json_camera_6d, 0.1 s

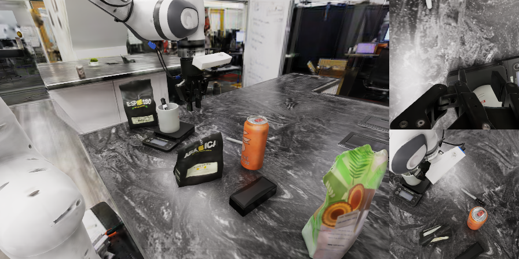R -2 -84 692, 4 89 45, -72 34 -60, 33. Camera 382, -3 -89 -46
{"arm": {"position": [-0.002, -0.084, 0.692], "rotation": [0.695, 0.301, -0.654, -0.718, 0.344, -0.605], "gripper": 0.033}}

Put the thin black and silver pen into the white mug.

{"arm": {"position": [0.042, -0.065, 0.703], "rotation": [0.691, 0.077, -0.718, -0.693, 0.351, -0.629], "gripper": 0.033}}
